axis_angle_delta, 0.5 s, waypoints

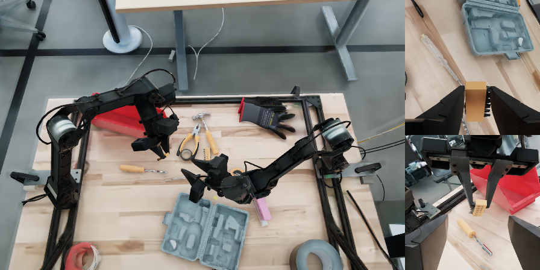R 14 36 156, 63 76 -14, 67 -63 -40, 51. L 81 114 129, -69 -23 -69, -67 58 47, 25. Camera -323 53 1052, 44 -7 -89, -14 -99 1

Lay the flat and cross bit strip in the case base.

right position: -0.4 2.3 -0.3; rotation: 0.46 0.70 -0.55 3.8; gripper: 5.0
left position: -0.9 -0.4 1.3; rotation: -0.57 0.78 0.25 11.4; gripper: 0.0
